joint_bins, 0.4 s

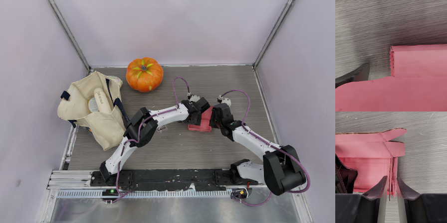R joints 21 69 31 -9 12 25, 288 -220 67, 70 3 -71, -10 -99 -14, 15. L joints -56 134 108 -45 -21 -43, 310 -93 20, 46 -5 -89, -16 -99 -3, 70. Camera -168 12 962, 50 1 -87, -1 -100 -2

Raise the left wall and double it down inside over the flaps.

114 123 124 131 112 126 46 128 128 128 128 128 128 204
